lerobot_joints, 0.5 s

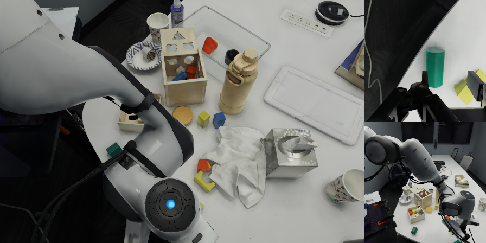R joints -37 59 -3 -87 5 147 -41, 529 -433 70, 1 0 -100, 5 100 0, 55. Camera 538 -476 745, 2 45 -89, 100 -5 0
{"j1.pos": -36.5, "j2.pos": 58.9, "j3.pos": -3.2, "j4.pos": -87.4, "j5.pos": 5.4, "j6.pos": 147.3, "j7.pos": -41.1, "grip.pos": 62}

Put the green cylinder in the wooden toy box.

{"j1.pos": -37.5, "j2.pos": 63.4, "j3.pos": -3.0, "j4.pos": -80.8, "j5.pos": 5.6, "j6.pos": 144.1, "j7.pos": -40.7, "grip.pos": 62}
